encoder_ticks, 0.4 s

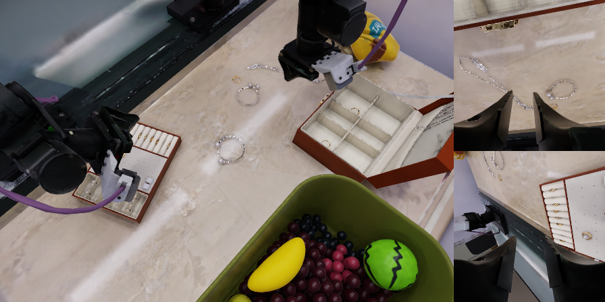R joints 5 73 40 -35 -46 22, 210 -154 125, 20 74 -64, -5 -64 -76, 39. L joints -16 108 81 -50 -2 -4, 353 207 79, 21 -3 -98, -21 -98 -1, 30. Camera 543 -255 622, -30 34 -89, 75 66 0
2102,2879,2508,1652,1524,2303,39,1862,3274,2966,1479,2031,2008,30

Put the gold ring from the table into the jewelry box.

2102,2879,2508,1652,1524,2303,40,1786,3205,2862,1455,2024,1944,29
